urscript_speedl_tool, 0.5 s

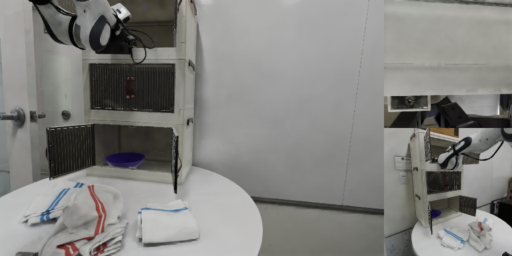R -311 -256 918, 6 17 98, -100 1 6, 61. Camera 347, 0 12 99, 100 -3 0

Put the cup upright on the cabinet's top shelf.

speedl(in_tool([0.001, 0.000, 0.001, 0.00, 0.00, 0.00]), a=5)
rq_move(194)
